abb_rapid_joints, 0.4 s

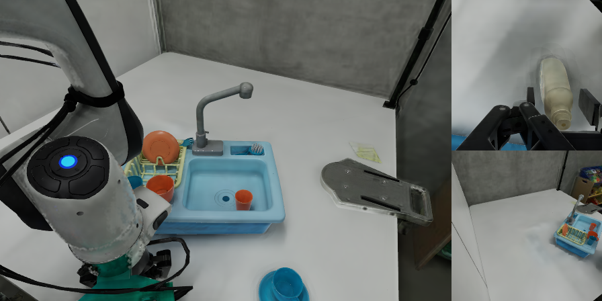R joints -22 33 10 -144 88 180 -136, 351 -123 55, 10 9 -99, -60 80 1, 53. Camera 211 -355 566, 70 31 -64, 42 -91 2
MoveAbsJ [-21.6,32.7,10.3,-144.1,87.6,180.0,-136.3], vmax, fine, tool0;
g_MoveTo 53.2;

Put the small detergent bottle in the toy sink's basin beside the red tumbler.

MoveAbsJ [-21.5,32.6,10.5,-144.1,88.5,181.2,-137.5], vmax, fine, tool0;
g_MoveTo 0.0;
